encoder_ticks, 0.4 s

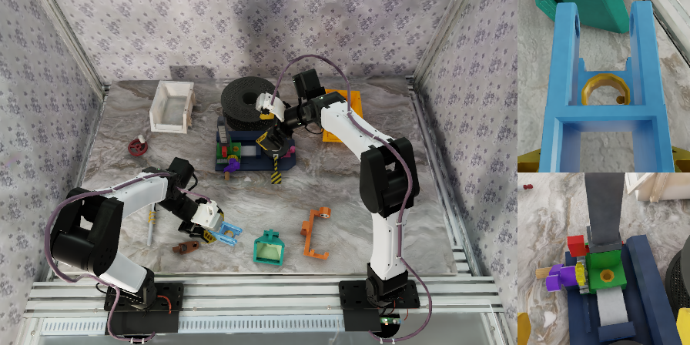R joints 22 118 97 -35 -44 -46, 425 -9 165, 12 80 -59, 99 -14 1, 80. L joints -21 89 42 -46 46 96, 165 121 56, -28 -66 -70, -92 40 -1, 40. Camera -161 -6 947, 49 1 -87, -1 -100 -1
2297,3386,3156,1654,1543,1521,80,1811,3059,2529,1520,2569,3140,40

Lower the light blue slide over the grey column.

2297,3386,3156,1654,1543,1521,80,1876,3047,2726,1296,2562,3156,27
